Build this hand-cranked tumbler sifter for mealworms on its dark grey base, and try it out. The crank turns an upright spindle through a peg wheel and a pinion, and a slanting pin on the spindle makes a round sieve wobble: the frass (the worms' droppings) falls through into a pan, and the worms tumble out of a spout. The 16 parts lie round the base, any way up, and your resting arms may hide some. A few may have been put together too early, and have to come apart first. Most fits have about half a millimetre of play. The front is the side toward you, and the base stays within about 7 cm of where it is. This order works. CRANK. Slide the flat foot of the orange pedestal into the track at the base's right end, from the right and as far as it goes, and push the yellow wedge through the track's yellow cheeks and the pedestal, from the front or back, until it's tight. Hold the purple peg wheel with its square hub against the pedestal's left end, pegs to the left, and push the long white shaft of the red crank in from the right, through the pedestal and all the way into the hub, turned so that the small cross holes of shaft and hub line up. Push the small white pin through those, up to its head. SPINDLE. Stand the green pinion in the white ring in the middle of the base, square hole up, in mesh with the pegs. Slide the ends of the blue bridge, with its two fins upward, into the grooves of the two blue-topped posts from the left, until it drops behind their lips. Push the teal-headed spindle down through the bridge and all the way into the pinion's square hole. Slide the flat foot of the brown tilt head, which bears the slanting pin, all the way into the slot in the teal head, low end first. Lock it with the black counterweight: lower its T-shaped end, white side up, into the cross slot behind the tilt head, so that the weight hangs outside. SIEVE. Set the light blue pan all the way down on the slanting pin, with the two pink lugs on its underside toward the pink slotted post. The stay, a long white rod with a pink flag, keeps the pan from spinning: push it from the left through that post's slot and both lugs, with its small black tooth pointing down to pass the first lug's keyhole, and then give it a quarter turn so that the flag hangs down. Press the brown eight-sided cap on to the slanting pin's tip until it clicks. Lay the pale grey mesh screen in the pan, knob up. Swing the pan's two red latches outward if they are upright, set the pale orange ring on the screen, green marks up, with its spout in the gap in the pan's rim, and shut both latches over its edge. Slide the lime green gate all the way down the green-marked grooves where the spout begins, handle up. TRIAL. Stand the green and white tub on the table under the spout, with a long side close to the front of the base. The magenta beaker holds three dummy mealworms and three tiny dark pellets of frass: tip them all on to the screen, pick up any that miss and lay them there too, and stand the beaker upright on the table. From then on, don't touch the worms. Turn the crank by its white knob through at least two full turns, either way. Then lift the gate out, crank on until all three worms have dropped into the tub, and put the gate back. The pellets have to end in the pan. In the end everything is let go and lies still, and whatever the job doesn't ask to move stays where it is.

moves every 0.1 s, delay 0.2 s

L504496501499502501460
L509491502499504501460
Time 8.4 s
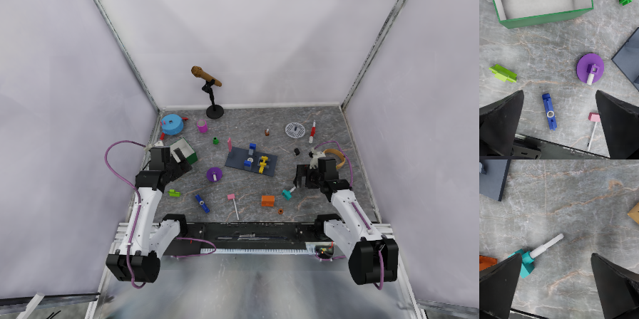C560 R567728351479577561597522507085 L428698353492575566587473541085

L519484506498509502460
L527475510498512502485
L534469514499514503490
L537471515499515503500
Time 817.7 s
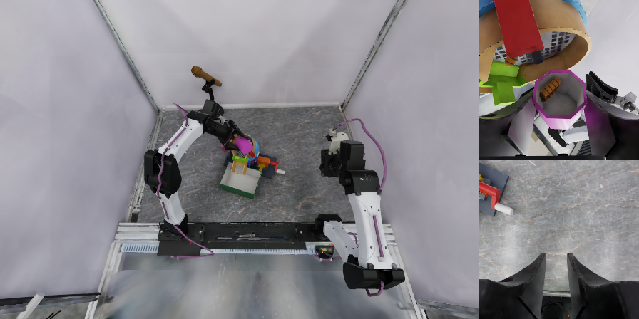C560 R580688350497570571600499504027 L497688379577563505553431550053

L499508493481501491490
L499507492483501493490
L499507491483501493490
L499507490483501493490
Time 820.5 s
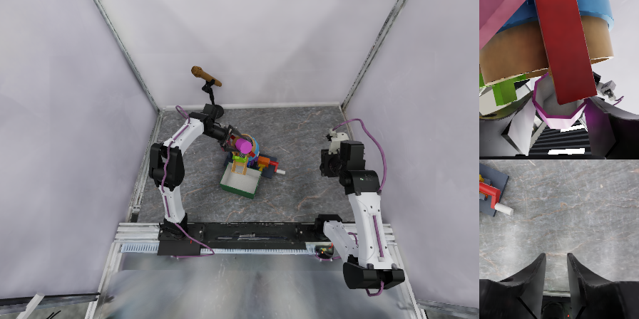C560 R580688350497570571600499504027 L497690378585551490544439566053

L504493498510501503490
L505488498515501505490
L504484500521501507490
L505476499527501510490
L505469499532500511490
L504466500535500513490
L503465501536499513490
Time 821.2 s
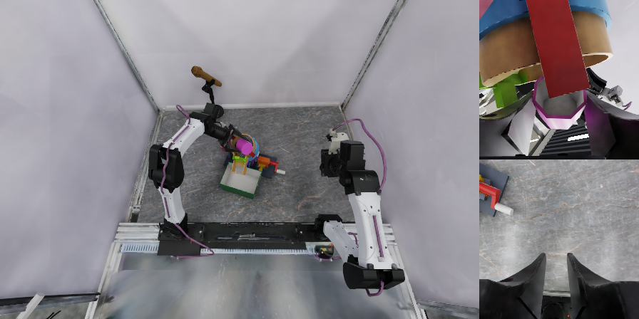C560 R580688350497570571600499504027 L498690377582557494548437560053

L501469503536499514490
L500472505535498515490
L499476506535498515490
L498478506535497516490
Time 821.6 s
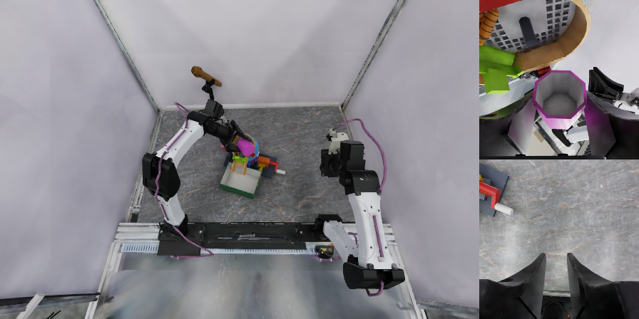C560 R580688350497570571600499504027 L499685374575566507557431544053

L498476507536497515490
L497475508536497515490
L495475510536496514490
L493475512536496514490
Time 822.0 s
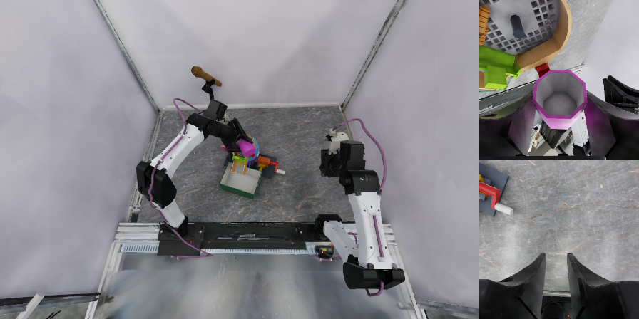C560 R580688350497570571600499504027 L500681372565572523567431526053

L487475515535495512490
L482472518534495511490
L471471526532495507490
L463471531531496505490
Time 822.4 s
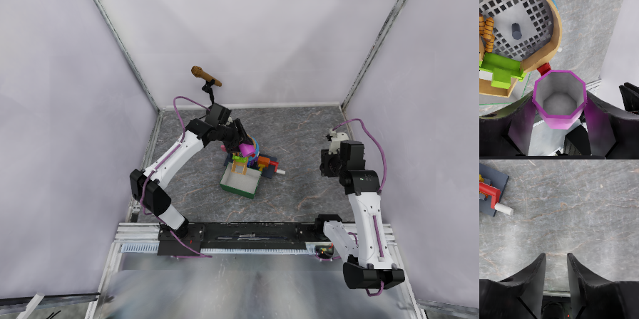C560 R580688350497570571600499504027 L499679370556573540576436510053

L468474529526496502490
L464477533525496502490
L465478535525497501490
L463480536524498501490
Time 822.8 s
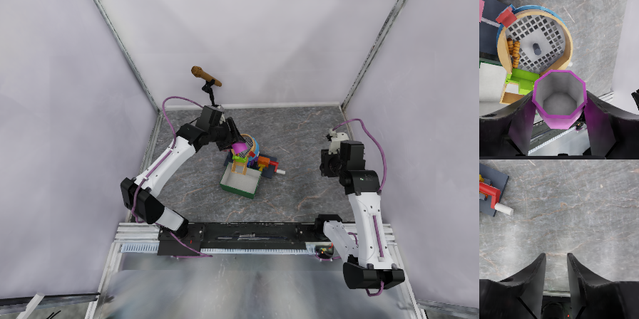C560 R580688350497570571600499504027 L491678374552568552579439501053

L462480537525499501490
L465479537526501501490
L466479537527502501490
L477477529523503501490
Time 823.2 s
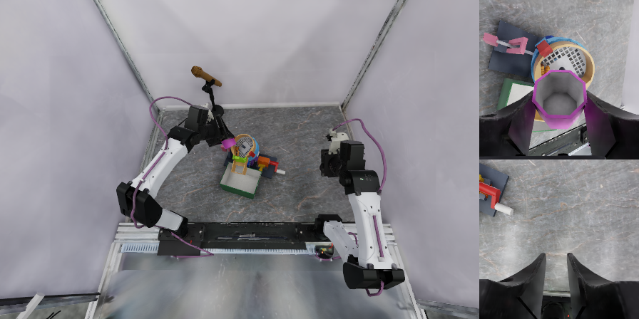C560 R580688350497570571600499504027 L478680382548563561581442497053

L478479530523503502490
L479481531523503503490
L473488535523502504490
L475489533520501503490
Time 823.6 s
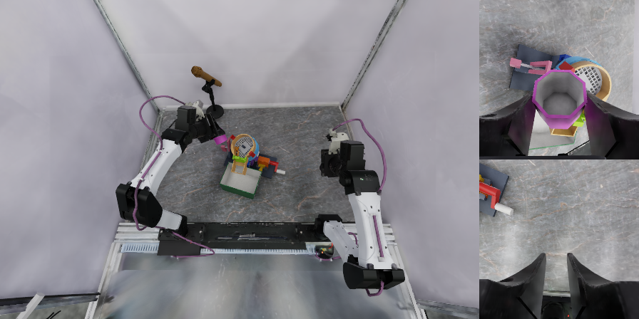C560 R580688350497570571600499504027 L469682389547557567582443490053

L474490535521501504490
L474492536522502505490
L469497538522502507490
L475493533520501506490
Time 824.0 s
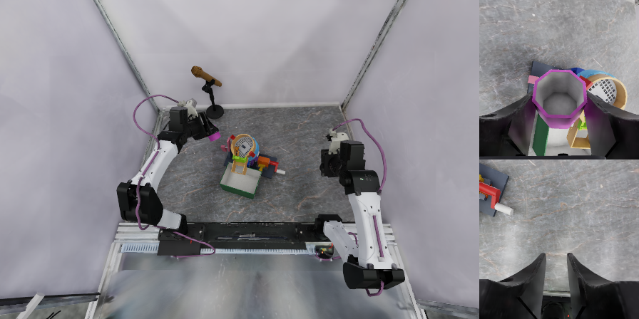C560 R580688350497570571600499504027 L461685396547551572583446484053

L475492533521501507490
L474492533521502507490
L468496535522501508490
L471495531519500507490
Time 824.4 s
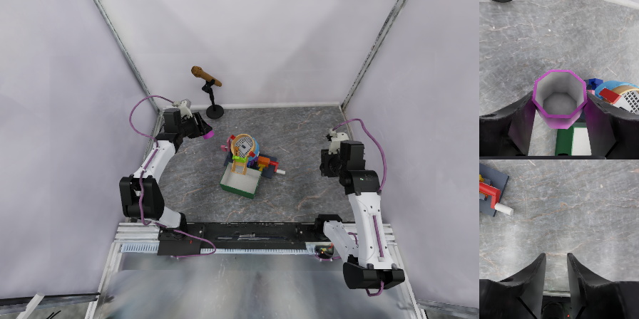C560 R580688350497570571600499504027 L453689402545546576585451479053

L472496529520500508490
L473495529521502509490
L467497532522501510490
L470495528519500509490
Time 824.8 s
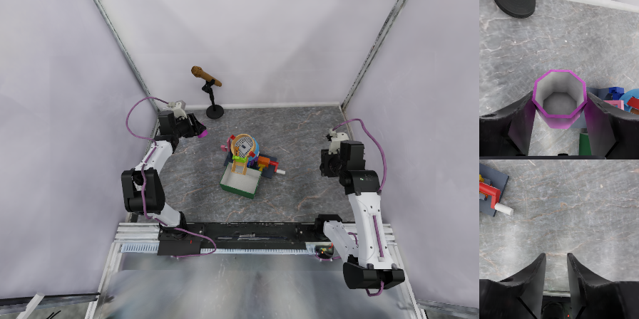C560 R580688350497570571600499504027 L444695408544541580587457475053

L470497526519500509490
L471497525520501510490
L466500527522501511490
L470498523519500510490
